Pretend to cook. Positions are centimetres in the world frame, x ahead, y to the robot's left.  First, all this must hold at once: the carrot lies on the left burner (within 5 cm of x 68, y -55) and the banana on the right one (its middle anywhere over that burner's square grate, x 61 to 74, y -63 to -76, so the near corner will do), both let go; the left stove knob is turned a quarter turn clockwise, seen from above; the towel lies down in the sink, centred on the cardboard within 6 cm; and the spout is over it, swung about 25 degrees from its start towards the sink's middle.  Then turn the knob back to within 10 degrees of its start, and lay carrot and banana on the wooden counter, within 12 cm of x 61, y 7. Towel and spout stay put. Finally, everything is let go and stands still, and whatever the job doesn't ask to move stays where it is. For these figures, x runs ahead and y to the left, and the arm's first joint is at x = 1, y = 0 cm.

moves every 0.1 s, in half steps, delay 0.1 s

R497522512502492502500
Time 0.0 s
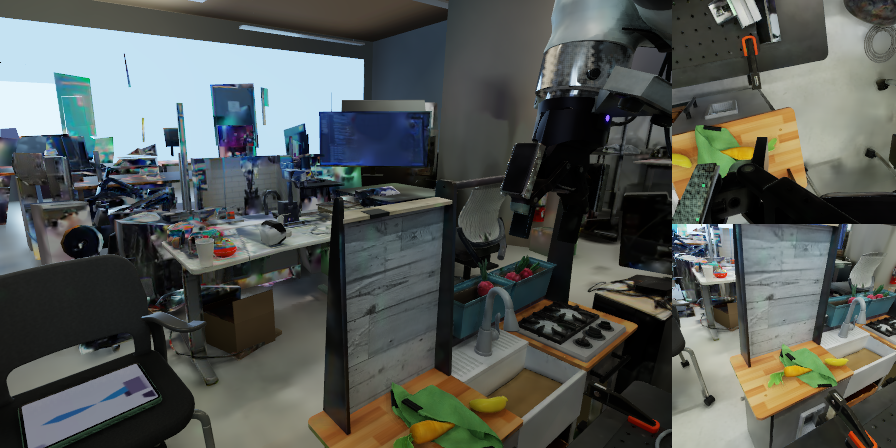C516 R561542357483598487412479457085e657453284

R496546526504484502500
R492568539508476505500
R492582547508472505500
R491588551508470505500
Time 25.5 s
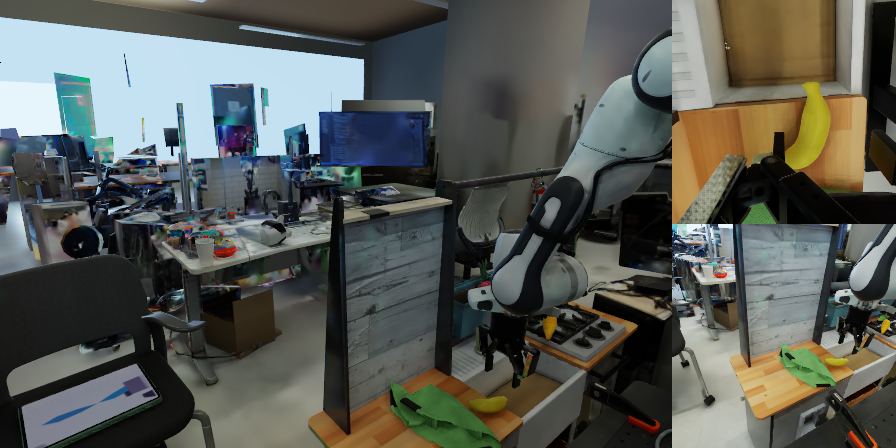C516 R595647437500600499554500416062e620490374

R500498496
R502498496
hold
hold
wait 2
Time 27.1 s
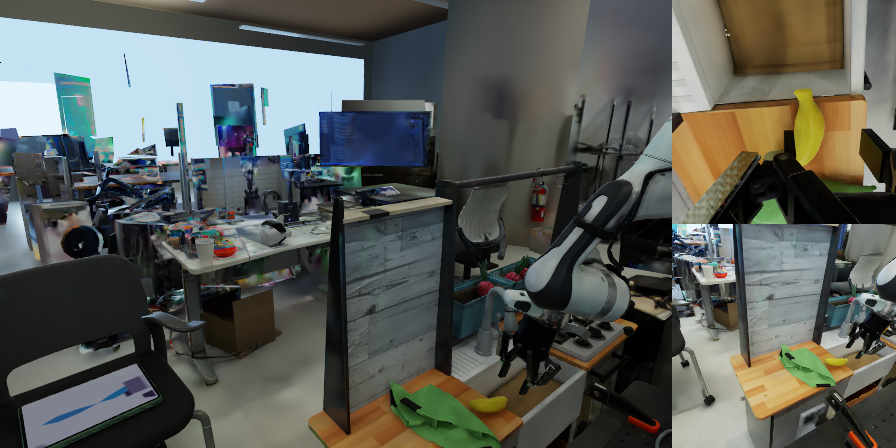C516 R600650435471596500546514412049e650496379

R473548512503508512500
R470544517501506506500
R472542518502504504500
R476542518
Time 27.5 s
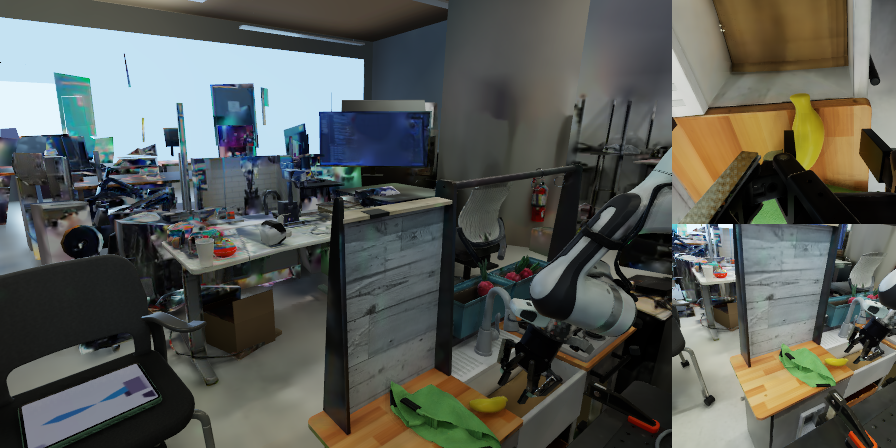C516 R599655434464593501542517411049e657502381

R482540519
R484542517
R486542517
R486542517
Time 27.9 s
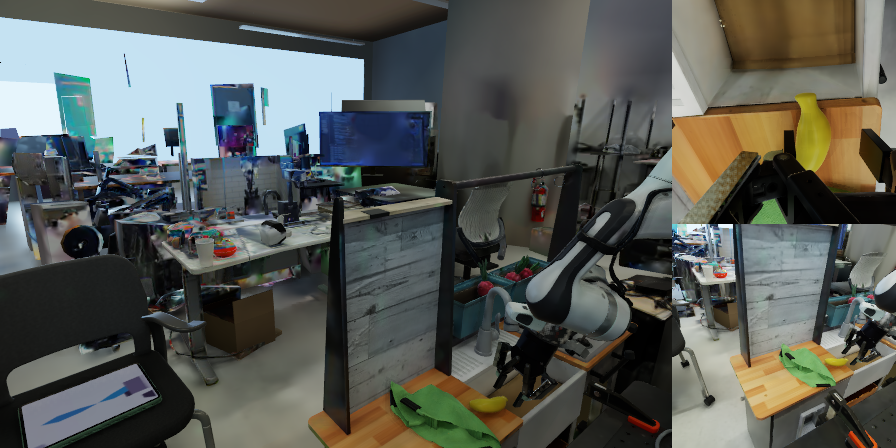C516 R598658435463593500542517411049e656505382

R489538515
R493534515
R495530514
R497526514
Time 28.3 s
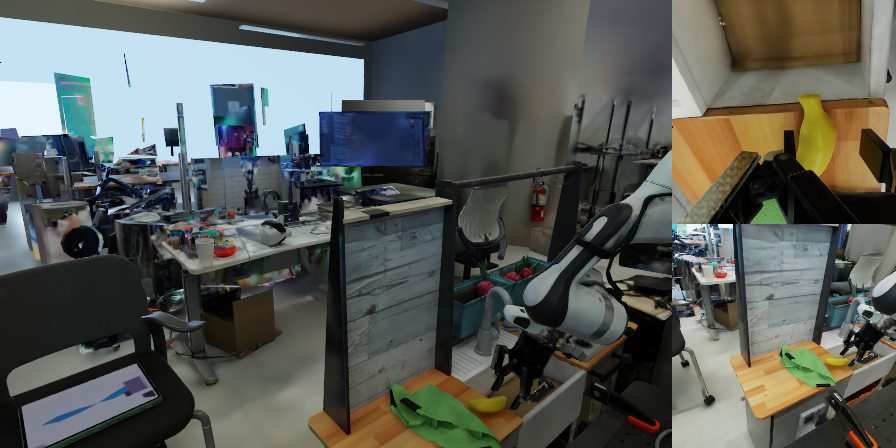C516 R596659435462593500542517411049e656507382

R499526514
R499526514
R499524512502504500460
R497518508502502500460
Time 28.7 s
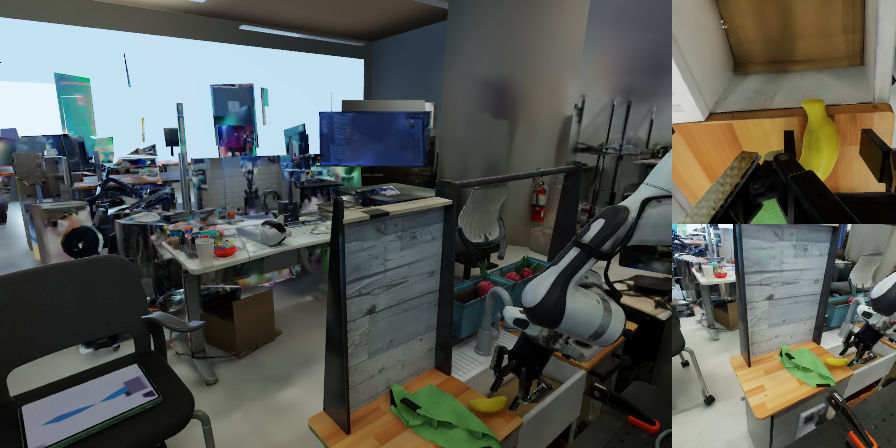C516 R596661436462593501541518411048e655508383

R500510504502502500460
R502502502500500500464
R502498500500500500473
R502498500500500500476
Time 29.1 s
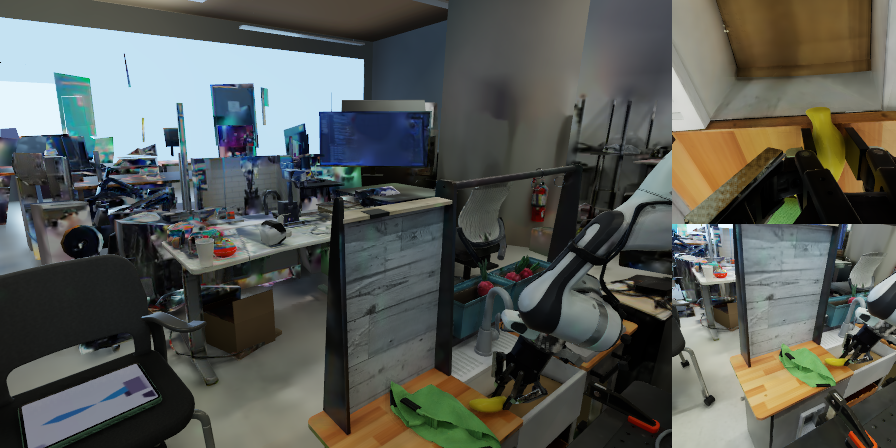C516 R596663437462593503541519411024e654510384

R502498498500500500476
R500498498500500500476
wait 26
R508472501
R512446501
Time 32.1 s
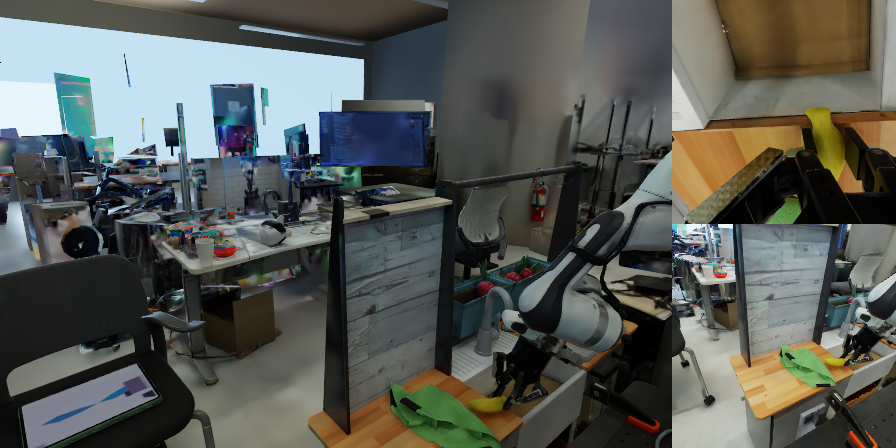C516 R596663436463593503541519411024e655509383

R524422500
R532408499
R545410496496506502490
R555416495496512504490
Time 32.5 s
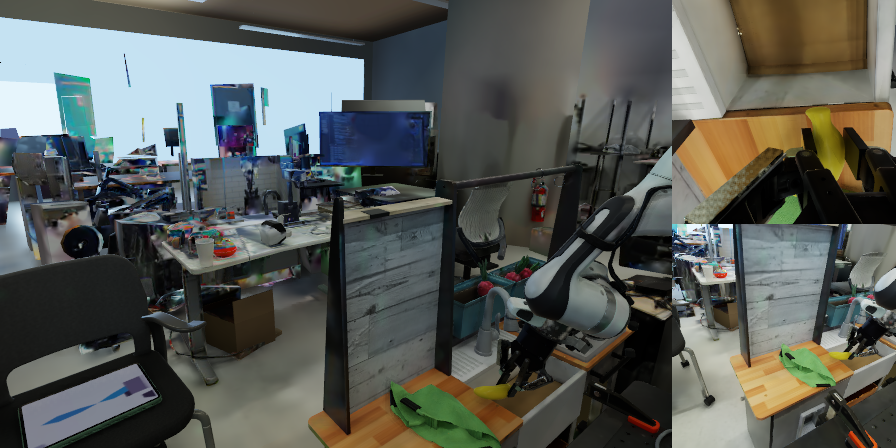C516 R598655438463593504540521411024e656504381

R563432494495526508490
R567446494497538510490
R574462499499546514490
R578472505501552514490
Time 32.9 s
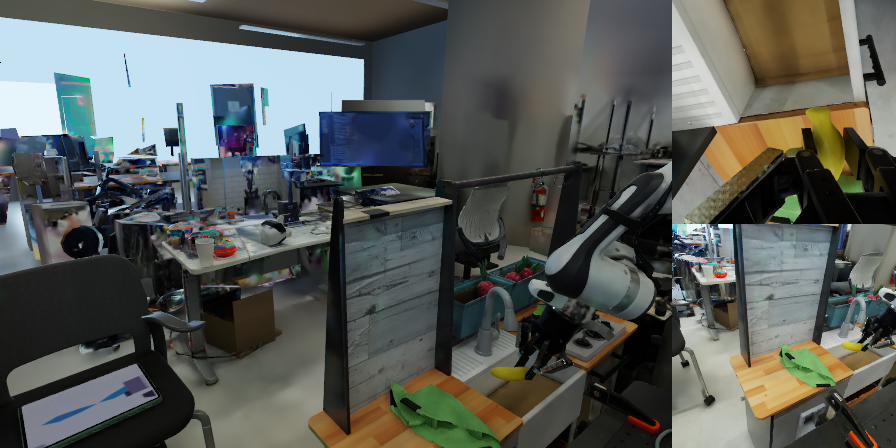C516 R610644439461592509528521406024e665495375

R579482513501552514490
R580486521501552514490
R575488535503550514490
R568492546503548514490
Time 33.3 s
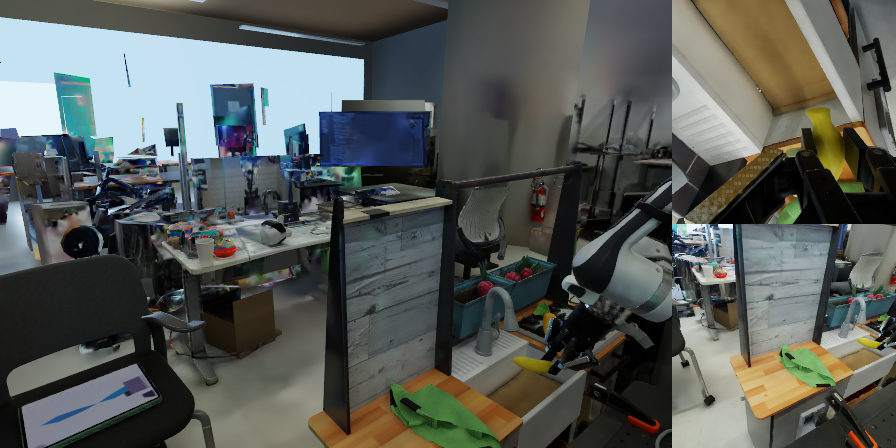C516 R624641440460590519503523403024e676494369

R563494558503544514490
R560498566503542514490
R554498573505544516490
R549500579505548516490
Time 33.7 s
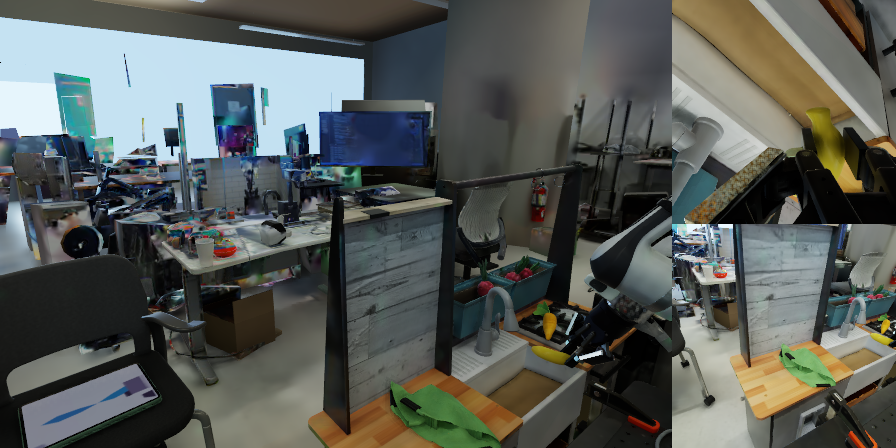C516 R636639444462588528482523404024e684495366

R543502578506552519490
R541504578506554519490
R541506580506556519490
R545506582506558519490
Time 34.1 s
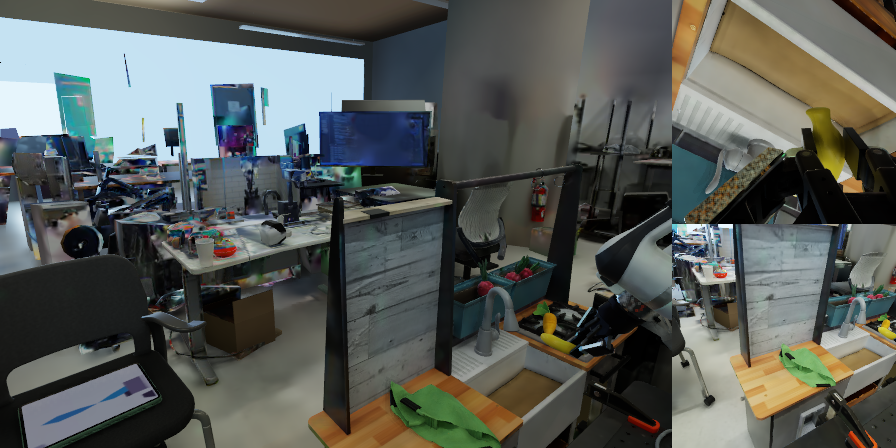C516 R645638452465585539459523412024e688499364

R547504586506558519490
R548504589506558521490
R552504591506558521490
R556504595506560519490
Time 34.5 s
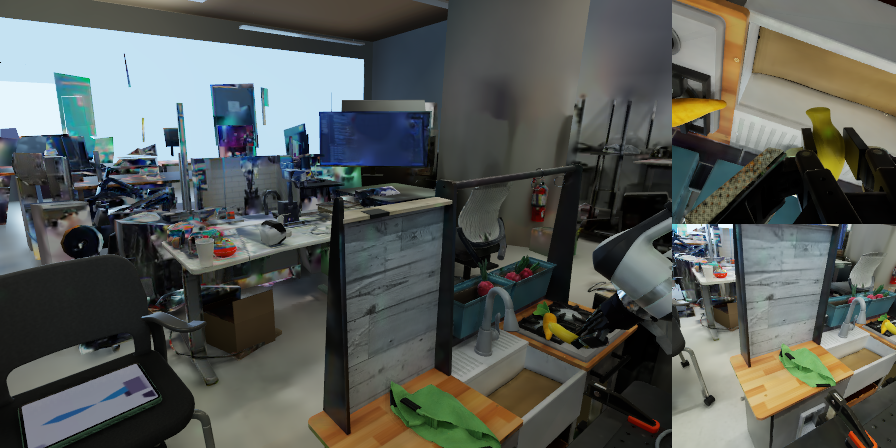C516 R651638460471583548438522425024e691504365

R558506597506560519490
R557506599506560519490
R555508603507558517490
R555508605507558517490
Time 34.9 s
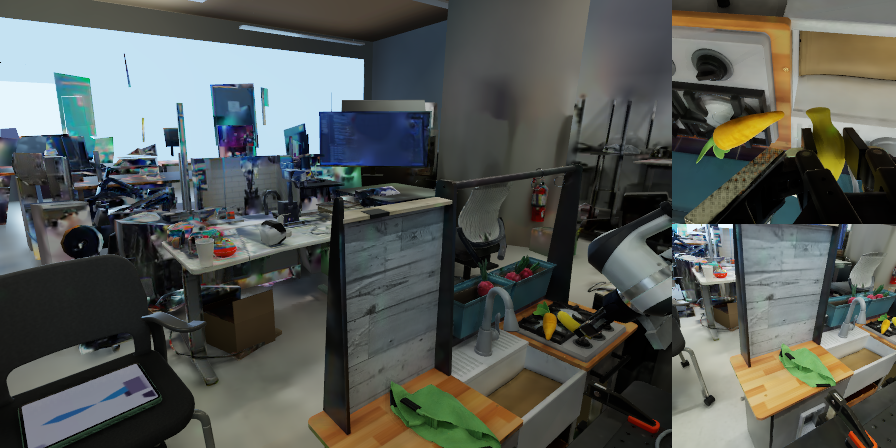C516 R661636472481580557416517448024e691509367

R555510605507558517490
R559510606507558515490
R563514604507558515490e433550554
R567516602505558512490e418548559
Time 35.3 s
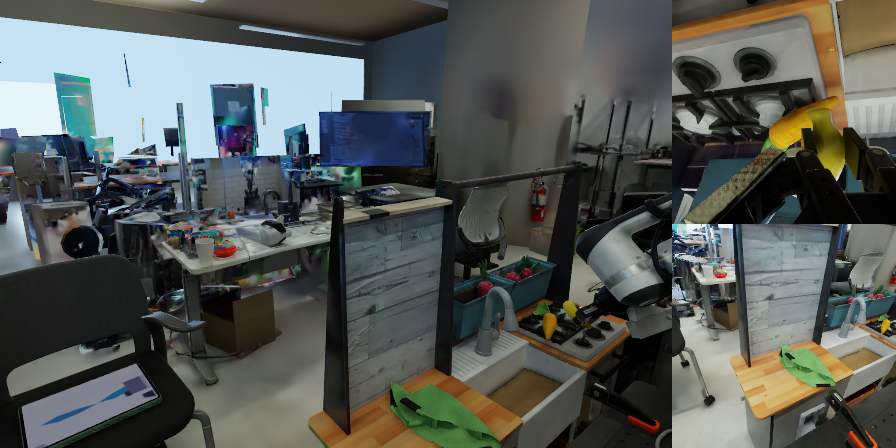C516 R669635484491577563405511472024e686514372

R567516600505558512490
R565512602507556513490
R563508606507556513490
R563510606507554513490e350564561
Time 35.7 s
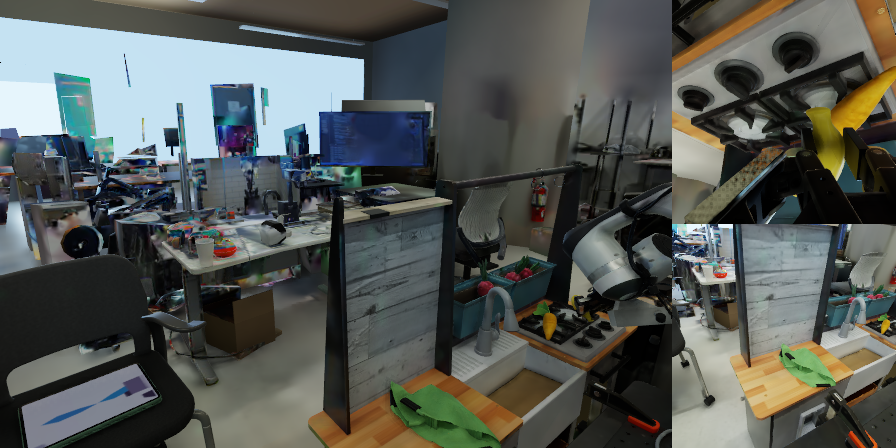C516 R678635494504577563400506500024e674517379

R557514601507552511490
R536502590511538507490
R525506583512534505490
R514510569510526505490
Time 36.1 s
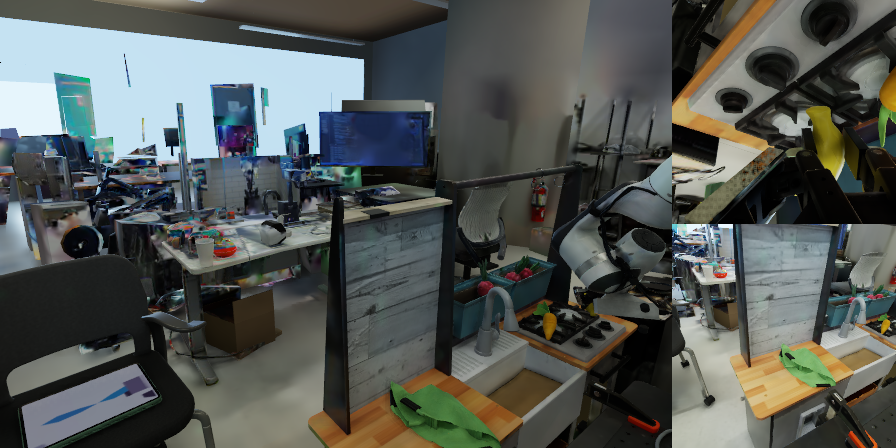C516 R687635504516577561403501525024e654522386

R524528566508524505490
R526536571506522505490
R520558568506514503490
R510574563
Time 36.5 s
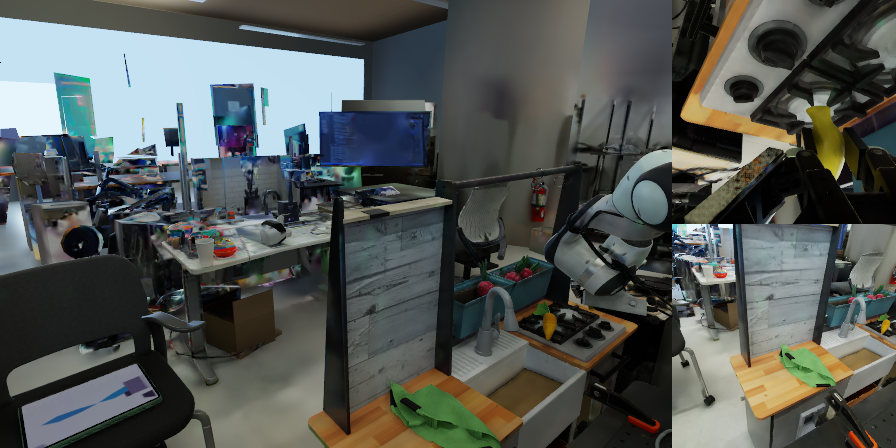C516 R692635511523577560408497539024e642530387

R496572550
R490574539502494498490
R485568533502492500490
R483556531502492500490
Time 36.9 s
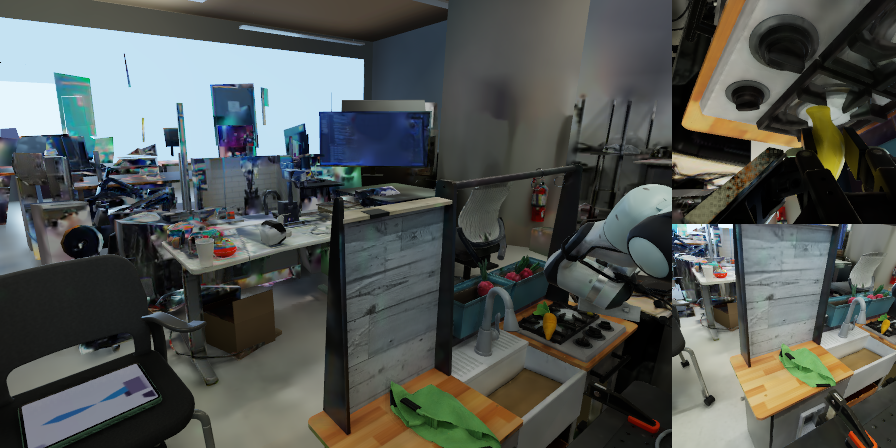C516 R695642516525576560409497542024e642545386

R484552527502494500490
R486548521500494500490
R484548517500494502490e545576472
R483544513500494502490e542566474
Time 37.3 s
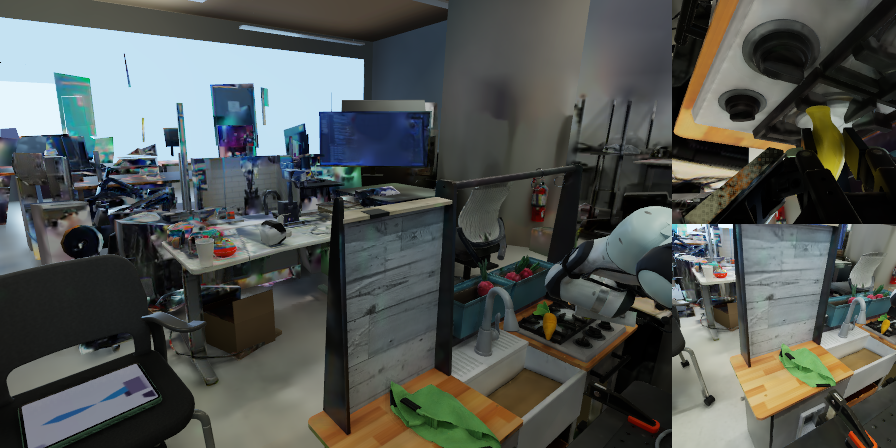C516 R695646518525575561409497542024e644553384

R485542509500494502490
R487536507
R483536507
R483532507
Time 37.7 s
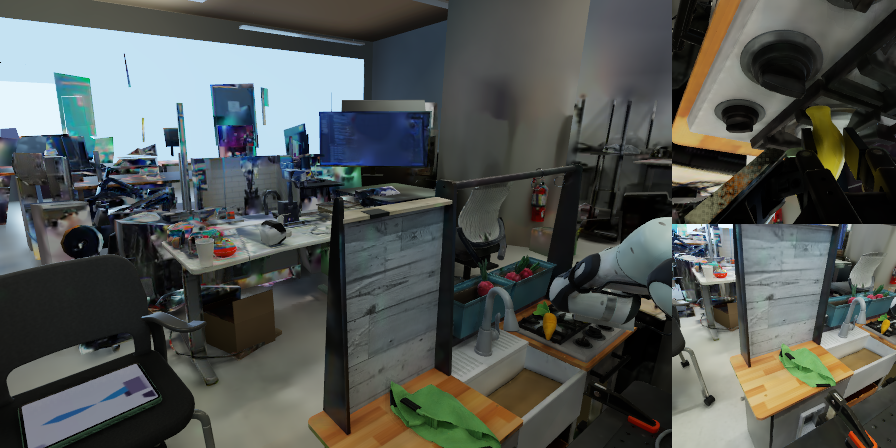C516 R695650519525576560409498541024e649559382

R488524505
R494516503
R492512503
R488512503
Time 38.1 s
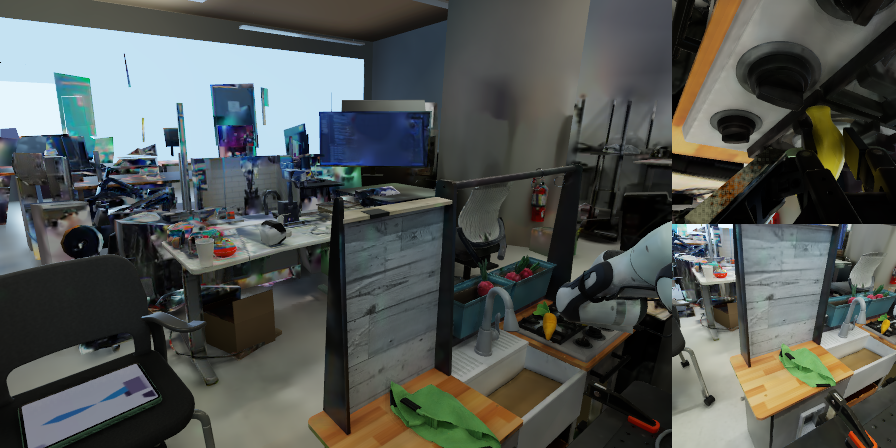C516 R695652519524577560408498540024e653561380

R486514503
R490510503
R493502505504498500514
R496504504502498500513
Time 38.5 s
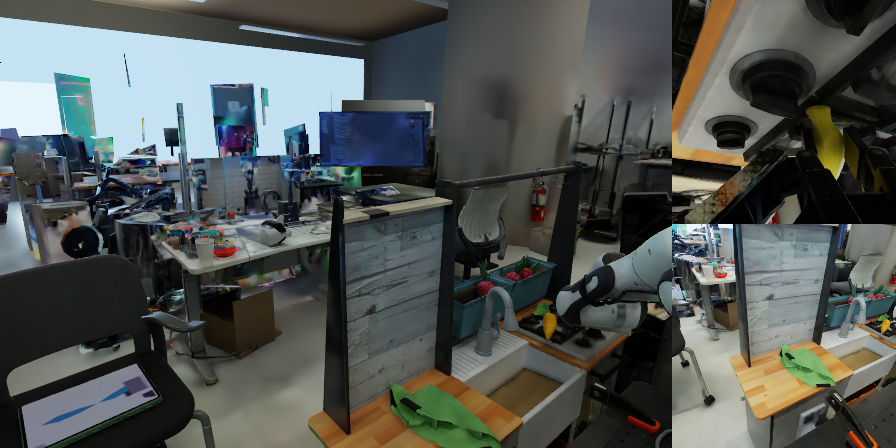C516 R693653520523576561408497539024e654563380

R496512496500500500513
R497524488498500502507
R498536480
R496536480
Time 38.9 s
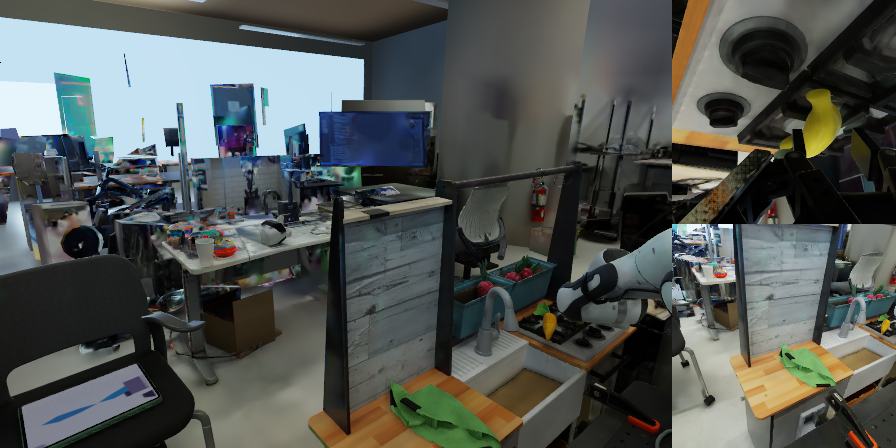C516 R693650522523574563408495539037e655563379

R497532484
R499524488
R501516490
R501516490
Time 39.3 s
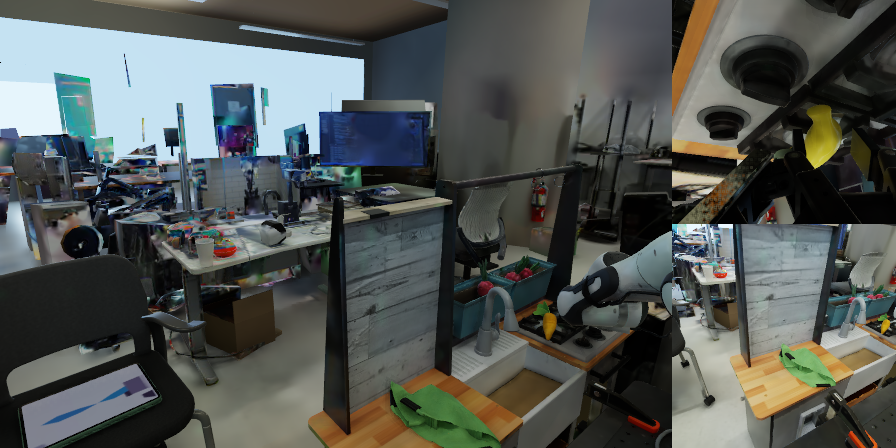C516 R693652521523575562408496539037e655564379

R499516490
R498508496
hold
R500494502
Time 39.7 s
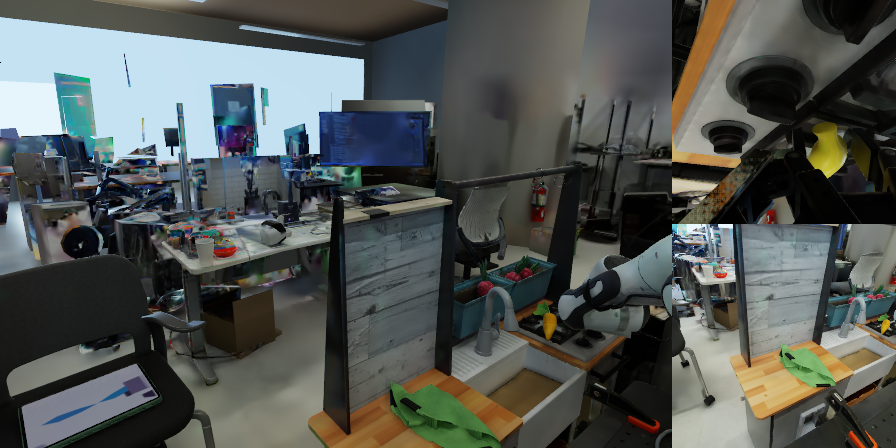C516 R693655519522576562408496539037e655565378

R500494502
R500492502
R501484508
R501480510e496492504
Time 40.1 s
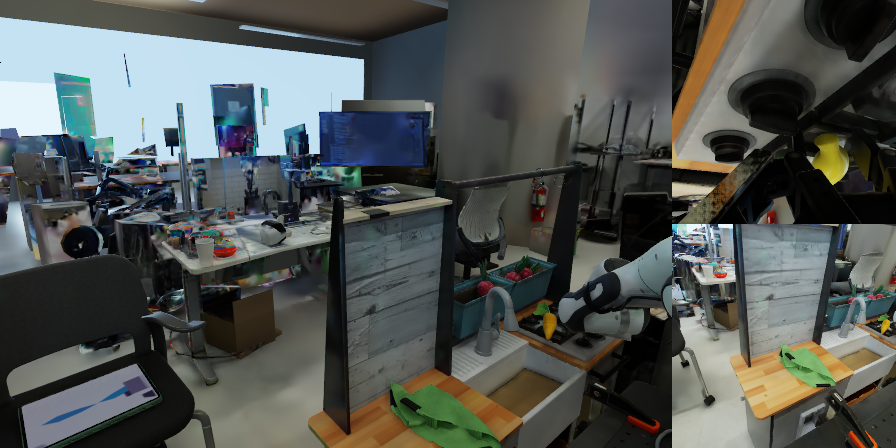C516 R693657518522576561408496539037e655565378

R503478510
R503478510
R503478512
R501474514
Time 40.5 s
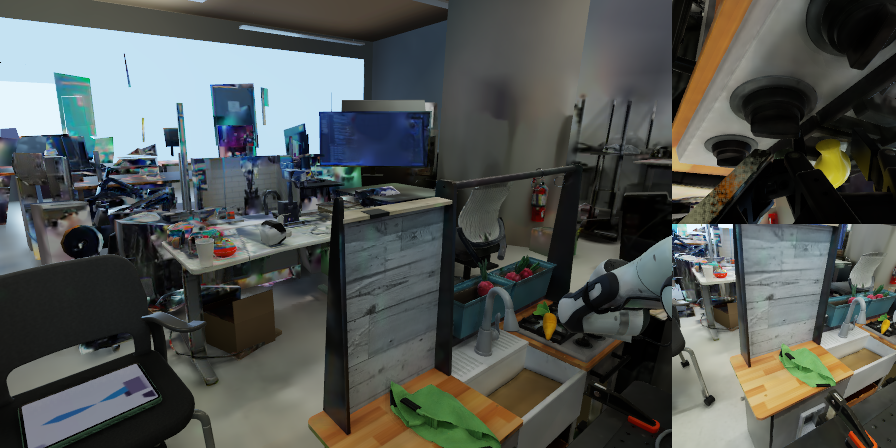C516 R693657518523576561408496539037e654565378

R501474516
R499474516
R499478514
R497482510
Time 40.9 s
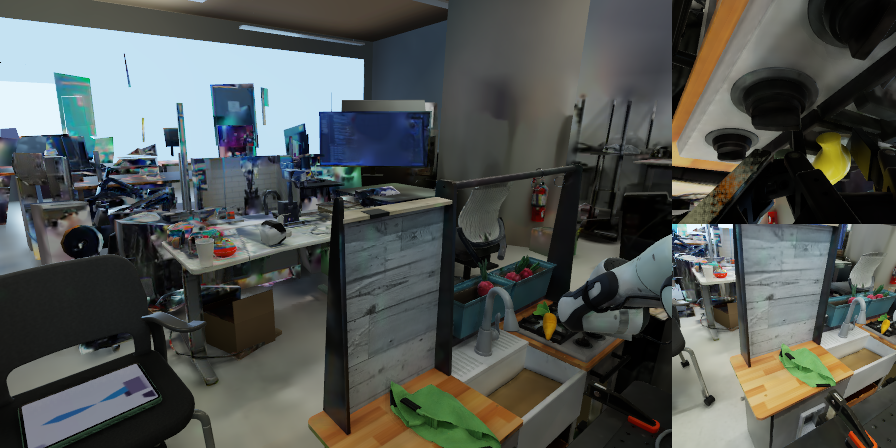C516 R693656518523576561408496539037e654565378

R499490506
Re498502500
hold
R498504498
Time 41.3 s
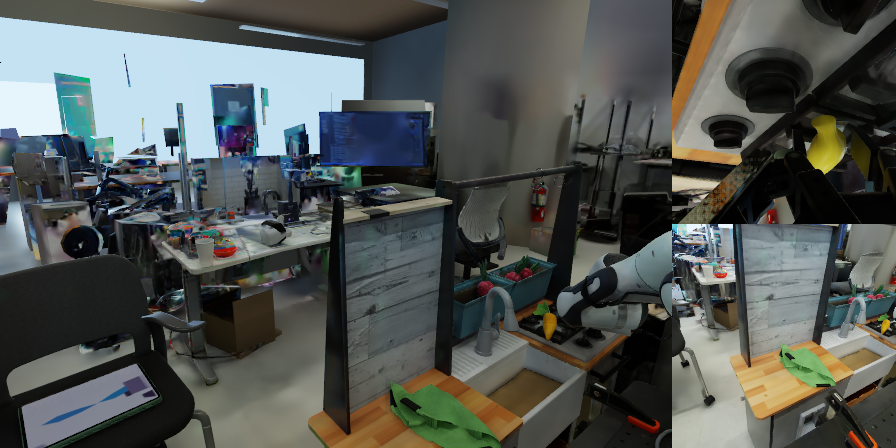C516 R693654520523576562408496539037e654564379

hold
hold
hold
R502504498
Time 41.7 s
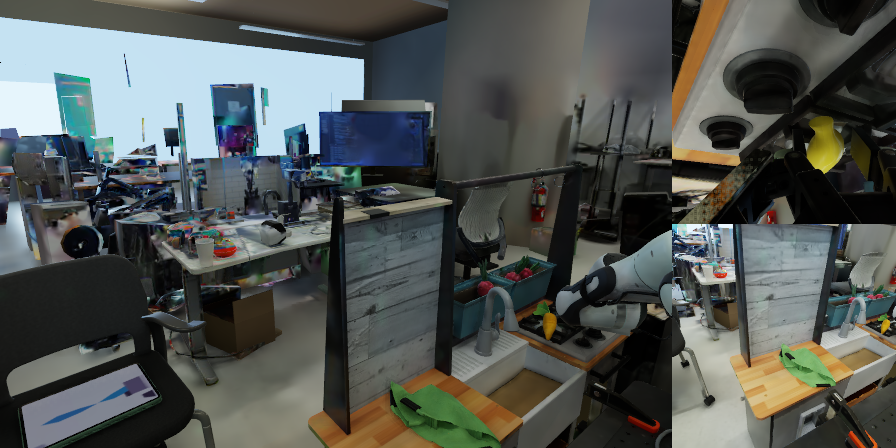C516 R693654520522576561408496539037e654564379

hold
hold
hold
hold
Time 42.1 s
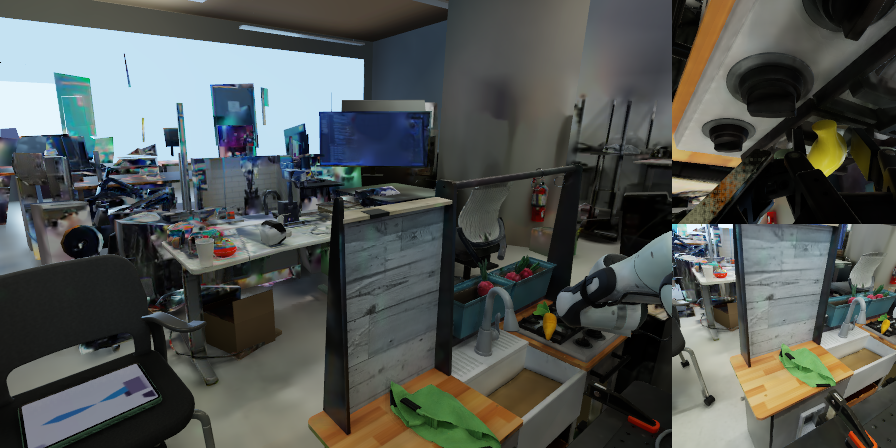C516 R693654519523576561408496539037e654564379

hold
hold
hold
R497478492
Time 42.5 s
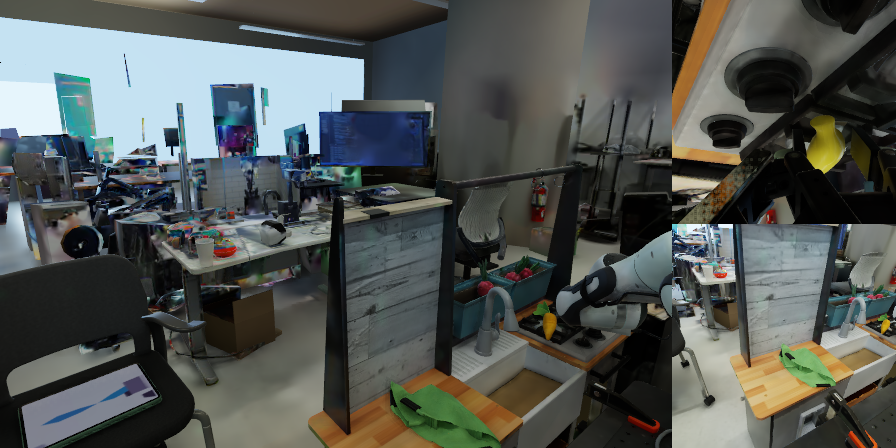C516 R693654520523576562408496539037e654564379

R496456482
R489438469496498500500e469330555
R474424456492494499500
R462436452482480496500
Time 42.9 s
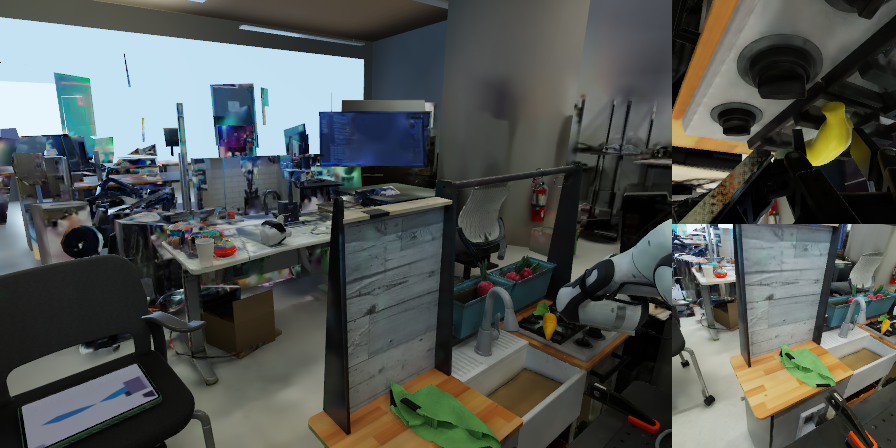C516 R695650519524573564408496539037e653557382

R456454450472466494500
R456470450469456491507
R460478452467450489507
R462484454467448489500
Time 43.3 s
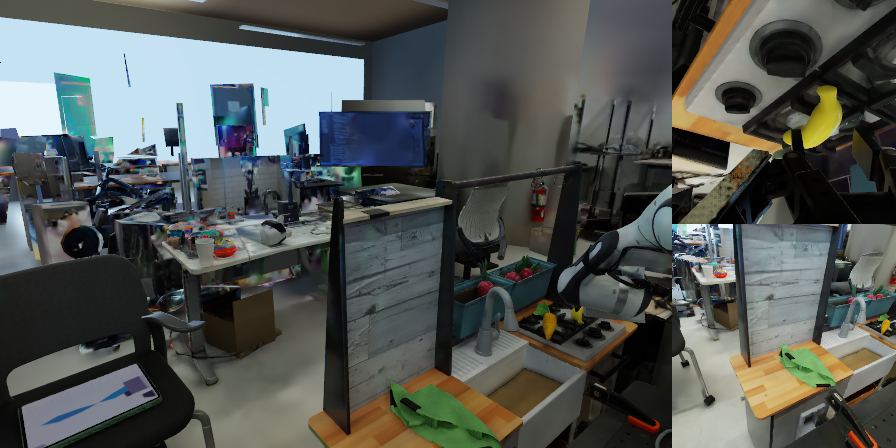C516 R694644515519578560404503527041e654540386

R460484456467446489495
R455486460469446491500
R453486462469446491504
R453486462471444491500
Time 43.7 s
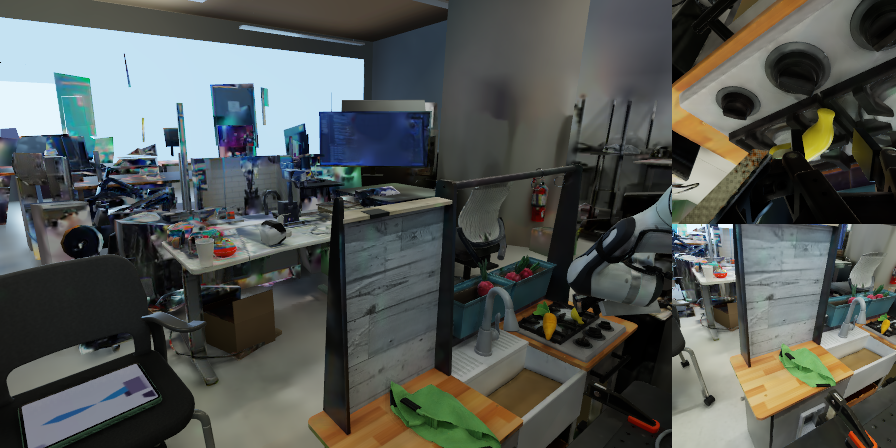C516 R693645510512585551401512503040e659533385

R453486462471444489500
R455486462471444489500
R455486464471444489500
R457488466473444490500
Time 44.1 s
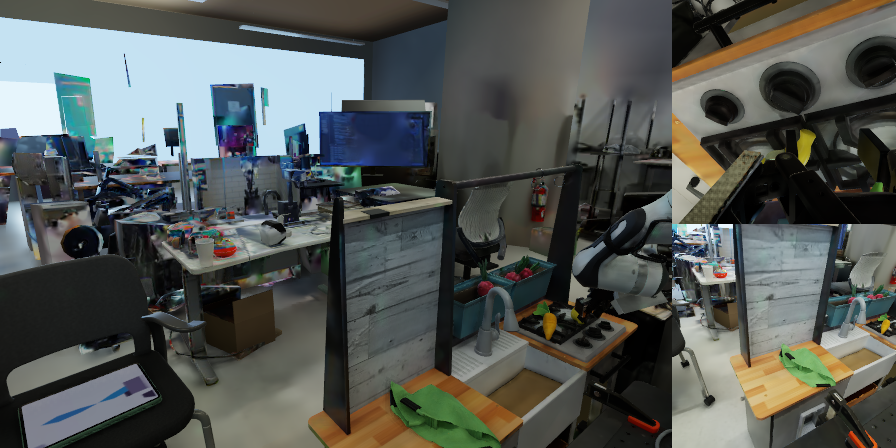C516 R690647505506591540404516477047e662529385

R458488470473444490500
R462490475473444490500
R466490479473446490500
R469492485475446490500
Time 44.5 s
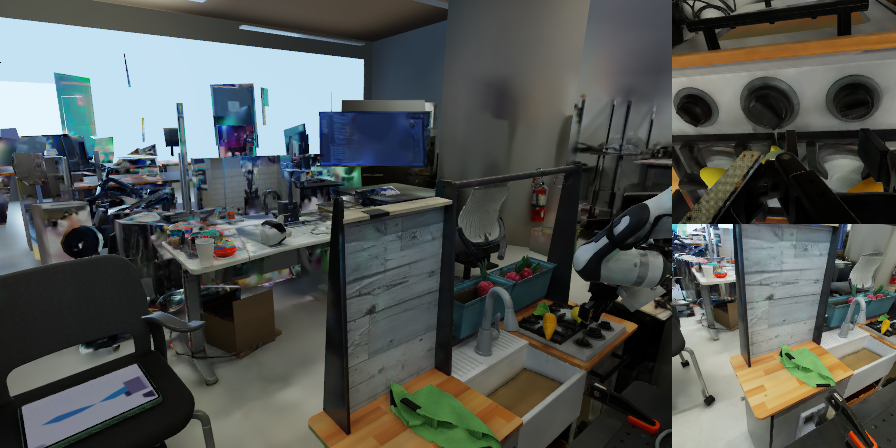C516 R687648500503596527414516451047e662527384

R473494490475446490500
R474504494481454490500
R474516498487462493500
R476528502492474495500
